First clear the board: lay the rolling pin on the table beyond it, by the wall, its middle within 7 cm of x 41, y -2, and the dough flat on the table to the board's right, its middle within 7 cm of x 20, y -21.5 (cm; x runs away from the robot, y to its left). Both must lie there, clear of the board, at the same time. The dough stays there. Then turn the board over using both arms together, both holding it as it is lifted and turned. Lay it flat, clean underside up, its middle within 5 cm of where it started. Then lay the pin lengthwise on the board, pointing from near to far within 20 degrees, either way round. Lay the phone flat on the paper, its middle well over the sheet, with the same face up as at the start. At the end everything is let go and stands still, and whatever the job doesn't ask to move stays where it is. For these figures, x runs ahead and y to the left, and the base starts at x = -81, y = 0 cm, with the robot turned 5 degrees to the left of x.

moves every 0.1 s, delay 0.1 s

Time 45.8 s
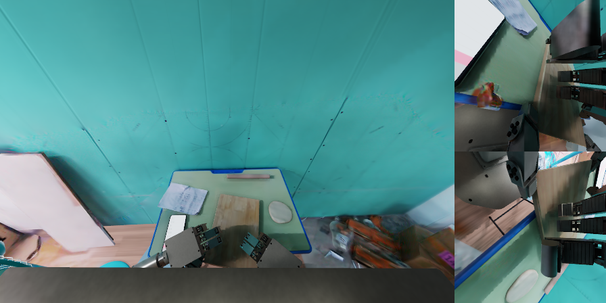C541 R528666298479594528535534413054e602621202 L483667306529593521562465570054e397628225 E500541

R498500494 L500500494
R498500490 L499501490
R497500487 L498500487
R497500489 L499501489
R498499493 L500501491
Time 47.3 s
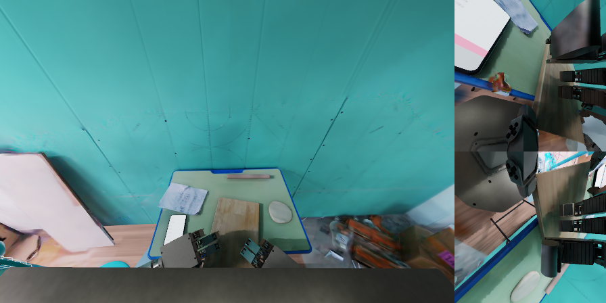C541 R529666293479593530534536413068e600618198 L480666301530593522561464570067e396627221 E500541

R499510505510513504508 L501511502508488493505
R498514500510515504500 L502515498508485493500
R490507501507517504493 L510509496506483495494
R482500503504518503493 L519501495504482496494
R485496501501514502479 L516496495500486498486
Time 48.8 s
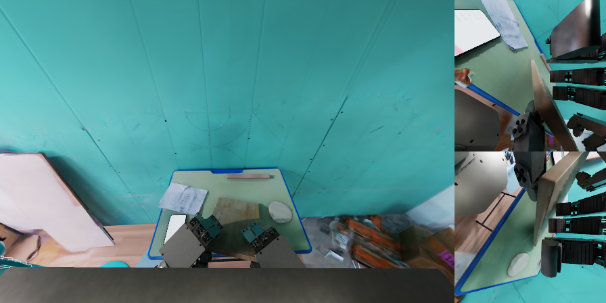C541 R524641300469585542506546411023e589612192 L489640306543585531533453582026e412621207 E500541

R503461526500488517500 L506461527495509484500
R504464531499493517495 L508462531494506485496
R505465535497496517500 L508463535493503485500
R506466532494500515493 L508465532491499487496
R506466530493503513494 L508465529489497489500
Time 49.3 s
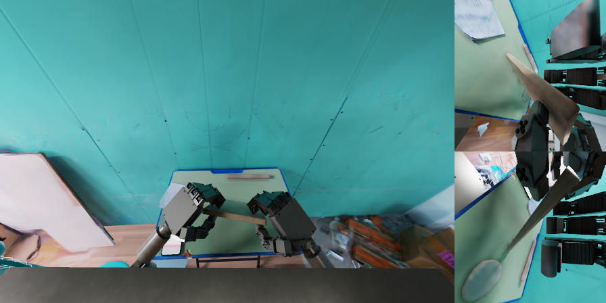C541 R526620316439572533505545411014e603625211 L492620322568572516529454584014e412627225 E500541

R507465525490504509495 L508464524487494494500
R508462521486505506500 L508462520485492498500
R509468521484504504500 L508468520484493500500
R509474521483503504500 L508474521483493501500
R510482520483502503500 L508484519482493503500
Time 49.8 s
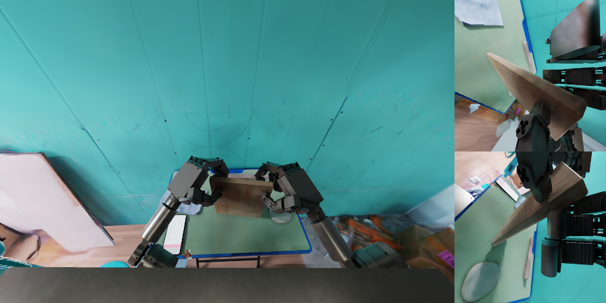C541 R531603330432570521492522403000e606630225 L497602334572569504516478596011e421625230 E500541

R508491516482500502500 L508491516482495503500
R507497515481500502500 L507497515482496503500
R507499515481500502500 L507499515482496503500
R507507520482500502500 L506510519482497503500
R506516524482500501500 L507517522482498502500
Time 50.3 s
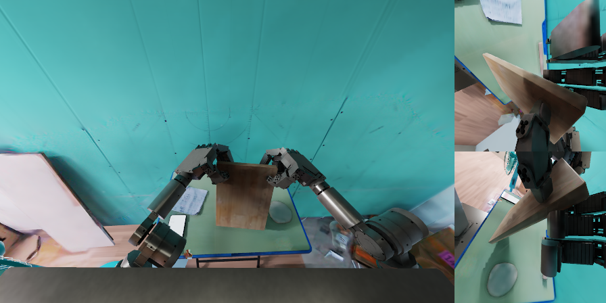C541 R535600340429571497490486401000e610630251 L501600343569570485508513599011e421624251 E500541

R505525528482501501500e528482547 L506525527483498502500
R505531530483502501500e532478543 L505530530484499502500
R506534533486504498500 L504532533486497503500
R505532536488506497500 L504531536488496504500
R506529536489508497514e500484530 L503530536489495506514
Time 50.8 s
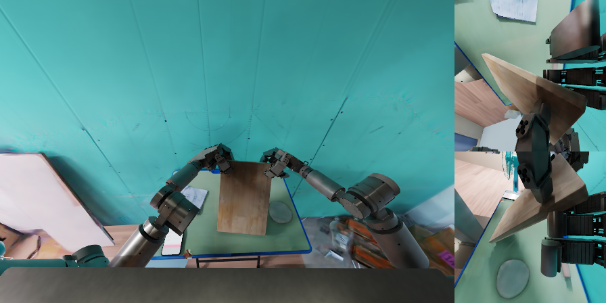C541 R538617356429567479485456411000e618622272 L504616359567567467502543590011e427617268 E500541

R507527535489508496514e499482531 L501529536490494507514
R509529533490509491531 L498531533492493510533
R508531530490510489522 L497531530493493513522
R505536520491510487517 L500534520494494515518e527470513
R499539511491509486511 L502539511495494516511e525469511
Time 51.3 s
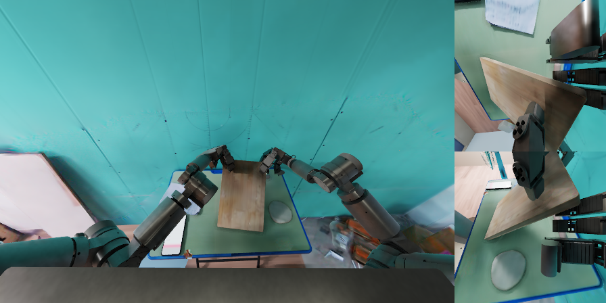C541 R542632373435573478463444425035e612615286 L503634377558573463481556581036e437604280 E500541

R500539503492496481509 L502538502497505520511
R501538497492483477506 L497537498499516525508
R501531492495478479507 L497530494501519521512
R502527489498476481506e500496505 L496526490502521519510
R501522486501485485514e491510491 L498523488503513514526
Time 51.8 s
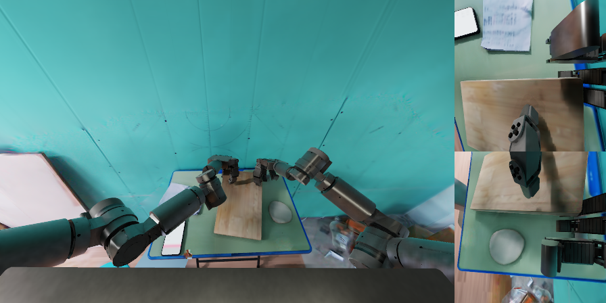C541 R542652372475588459459452422051e605609294 L502653377517588455476548584058e444591286 E500541

R497517485505495489513 L499518488505506510523
R498514484507498489523 L498514488506504509534
R499510484507499491519 L499511488506502507527
R500508484506499494534 L502503491505501505527
R500506486506500496527e495516480 L504494495504500503518
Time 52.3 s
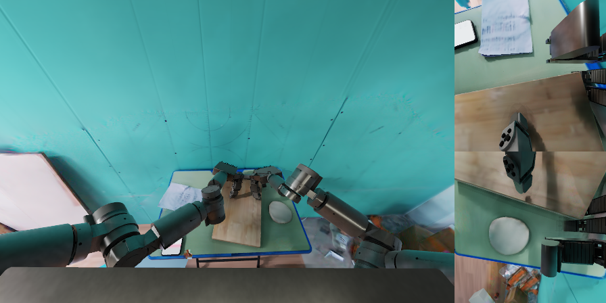C541 R542660364498594466459468415089e602615288 L502661370498592462478537590110e443596282 E500541

R502503490505501497524e495514482 L503494491503499501507
R503501494504500497516 L503496485503500501500
R508499504503500499506 L502500486
R512498511 L501501491
R510492509 L499496497
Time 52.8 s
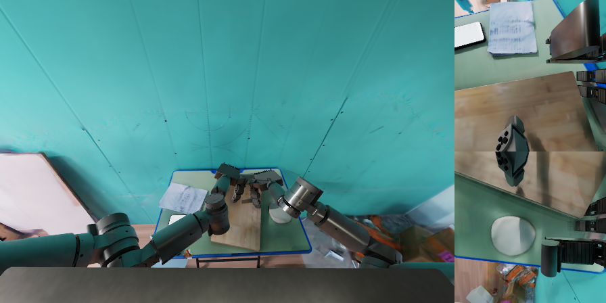C541 R544661361501596473458476413120e602619282 L504658365495594467477531592124e443600278 E500541

R506486504 L498491502
R503491502 L500495502
hold
hold
hold
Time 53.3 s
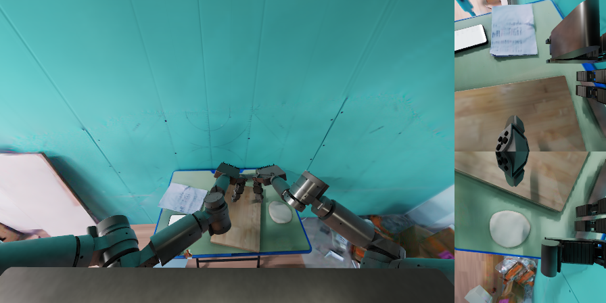C541 R546657364501597474458477412120e604618284 L503656365495594467477531592124e441603276 E500541

hold
R498499503501499500493 L489497492501507498500
R496498508502498500493 L479495485502514497500
R495497511504498501488 L471498477501519495493
R495497512505498501490 L464499472501523495493
R495497513505498501490 L463500471502524494500
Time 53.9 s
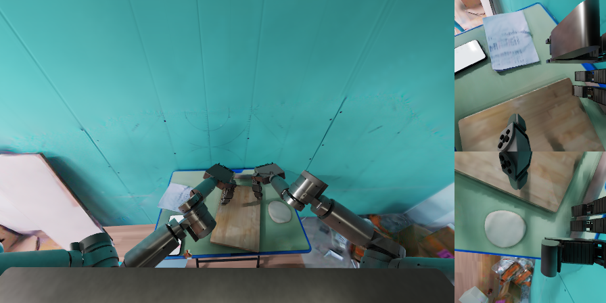C541 R544656367501598478460480410103e604617285 L493653358491596472501528596115e423613273 E500541

R494497515505497501489 L462505472502524495500
R492499519507496501487 L447510474505527499495e385445541
R491501522508496501488 L445511476505527499495e417465503
R491502524508496501490 L455510476504525497500
R490503525509495501489 L461509474503525496500
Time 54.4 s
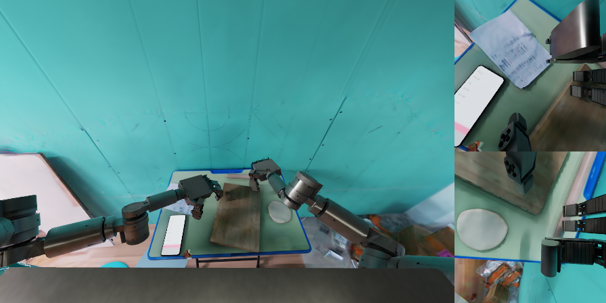C541 R541656377499599490466490406072e603617285 L473655342490598482547521585109e371601286 E500541

R489505527510494501488 L461510474504525496496
R488506530511494502490 L462510474504525495500
R489506527510495501495 L463510473503525495500
R490506524509495500500 L462509473503524496500e494505489
R491505521508496501500 L468507477502520497500e500511490
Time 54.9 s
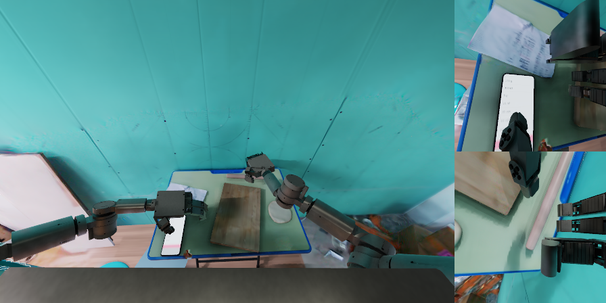C541 R535659392495600508475507403049e597616286 L454660328493600494583509555105e357595279 E500541

R492505519507496500500 L473510479502518498500
R495502511504497499500 L487505490501509498500
R499499503 L497501499
hold
hold
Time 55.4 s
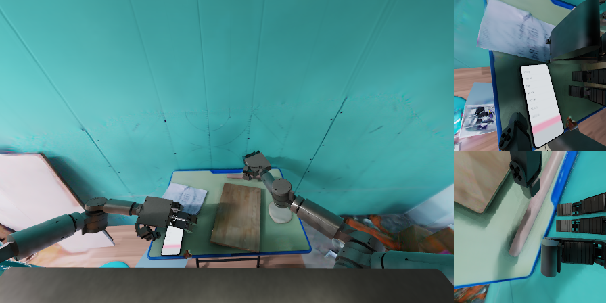C541 R532661398494599515479514403047e590614287 L444663322494600497592507538105e357597277 E500541

hold
R500509498496504499500 L500512498
R500519496491507497500 L500523497
R498519497493504499500 L501515497500500500472
R498517499 L501505498500500500472
R500511501501500500476 L500502500500500500480e504509494
R501509501501500499476 L500501500500500500474e504509494
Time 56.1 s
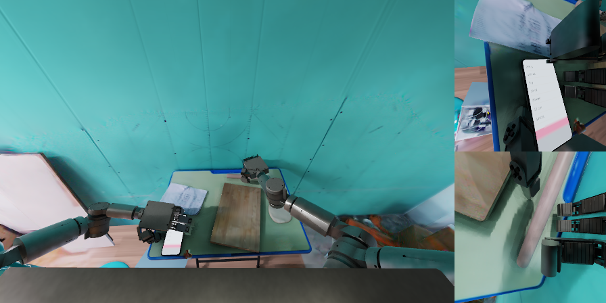C541 R532669397496600507473506404036e584611289 L444669321495600498592506538075e359601277 E500541

R501504501500500499479 L499501500500500500493
R500501501500500500476 L500500500500500500493
R499501500500500500486 L500500500500500501493
R500500500500500499486
R500501500500500500486
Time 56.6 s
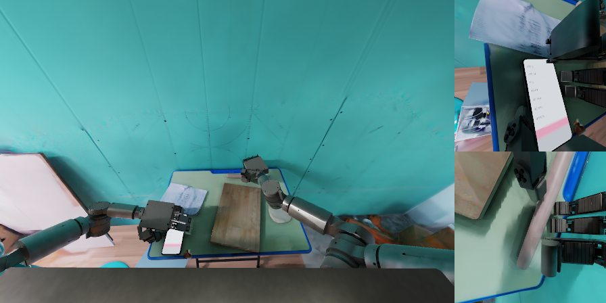C541 R532669398497600509473508404023e583610290 L444669321495600498592506538072e360602275 E500541

hold
hold
hold
hold
R499489497 L500494500
R498478495 L500487500
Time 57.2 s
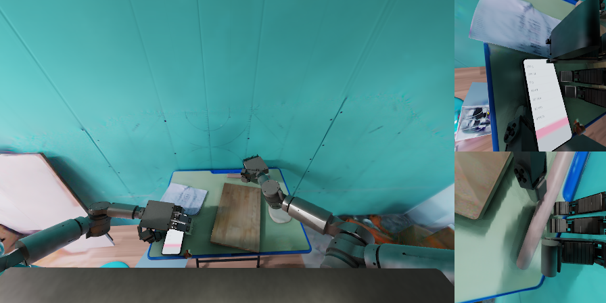C541 R532669397498600509474508404022e585610290 L445668321494600498592506538072e360602275 E500541

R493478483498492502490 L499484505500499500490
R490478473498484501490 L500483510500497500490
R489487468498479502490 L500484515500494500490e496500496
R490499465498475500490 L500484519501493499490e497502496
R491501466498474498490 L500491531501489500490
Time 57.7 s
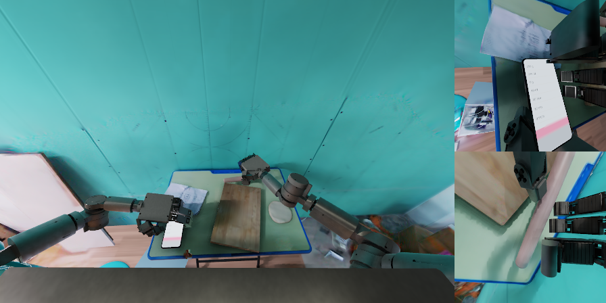C541 R527660385496600505500505400022e602615287 L445660326494600497590506543072e357600275 E500541

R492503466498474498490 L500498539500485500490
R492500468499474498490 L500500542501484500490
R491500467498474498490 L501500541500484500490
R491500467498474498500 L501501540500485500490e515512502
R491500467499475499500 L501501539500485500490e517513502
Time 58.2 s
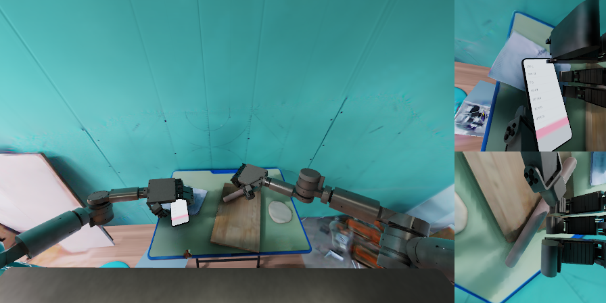C541 R521659366497600501549502413000e619604296 L444658347495600496575506566072e360602276 E500541

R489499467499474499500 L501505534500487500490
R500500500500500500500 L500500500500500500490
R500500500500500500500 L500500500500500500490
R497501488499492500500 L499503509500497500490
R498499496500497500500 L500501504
